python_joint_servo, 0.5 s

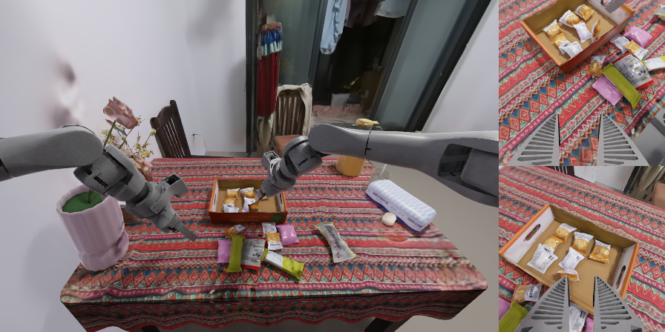R joints 28 -39 -92 -94 111 -43 -39, 636 -41 124, 46 22 -86, 48 -88 4, 45. L joints -27 80 86 -125 -94 63 12, 466 225 130, 27 -23 -94, -65 -76 0, 70. Base. Camera 49 23 677, 82 -1 -57, 0 -100 0
right.servo_j([0.490, -0.682, -1.601, -1.638, 1.942, -0.758, -0.683])
right.gripper.move(0.045)
left.servo_j([-0.469, 1.391, 1.503, -2.188, -1.640, 1.096, 0.210])
left.gripper.move(0.070)
base.move(0.000, 0.000, 0.000)

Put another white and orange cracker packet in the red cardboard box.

right.servo_j([0.397, -0.691, -1.572, -1.686, 1.962, -0.525, -0.873])
right.gripper.move(0.044)
left.gripper.move(0.071)
